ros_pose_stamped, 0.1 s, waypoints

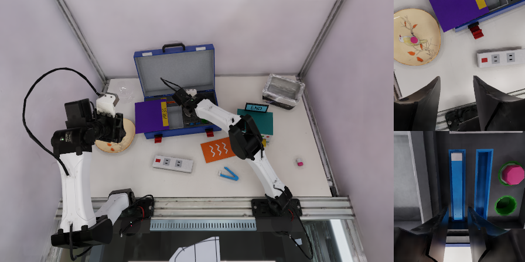R 409 49 53, 50 6 -87, 12 -99 0, 23. L 216 305 287, 68 -17 -71, -25 -97 -1, 42. Camera -179 -3 962, 50 3 -86, 0 -100 -3
right_pose: {position: {x: 0.4090, y: 0.0491, z: 0.0527}, orientation: {x: -0.964, y: -0.058, z: -0.258, w: 0.014}}
right_gripper: {position: 0.0234}
left_pose: {position: {x: 0.2159, y: 0.3050, z: 0.2871}, orientation: {x: 0.917, y: -0.118, z: 0.378, w: 0.045}}
left_gripper: {position: 0.0422}

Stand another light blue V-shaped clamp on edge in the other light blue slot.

right_pose: {position: {x: 0.4060, y: 0.0442, z: 0.0890}, orientation: {x: -0.962, y: -0.058, z: -0.265, w: 0.016}}
right_gripper: {position: 0.0250}
left_pose: {position: {x: 0.2117, y: 0.2716, z: 0.2694}, orientation: {x: 0.911, y: -0.170, z: 0.370, w: 0.059}}
left_gripper: {position: 0.0424}
